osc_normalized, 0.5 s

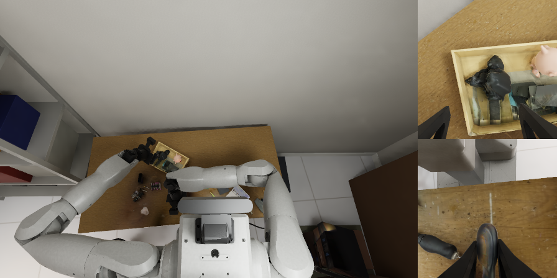R 250 160 83, -44 -13 -89, 0 99 -14, 21. L 545 322 134, 45 -33 -83, -60 -80 0, 69. Camera 67 21 1315, 43 -2 -90, -3 -100 1

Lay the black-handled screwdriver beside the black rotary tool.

[0.014, 0.122, -0.198, 0.010, 0.018, -0.027, 0.71, 0.000, 0.000, 0.000, 0.000, 0.000, 0.000, -0.55]
